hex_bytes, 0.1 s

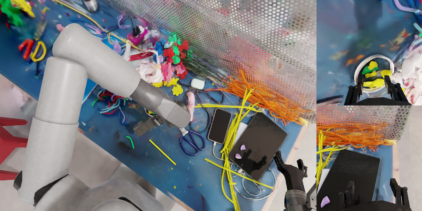R 478 728 -20, 31 55 77, 93 1 -38, 72. L -12 824 189, -25 93 28, -60 -38 70, 43. Camera 846, 0 97 24, 100 0 0

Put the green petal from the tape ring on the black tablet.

80080080080080080000082A81480F86F85B6F663C
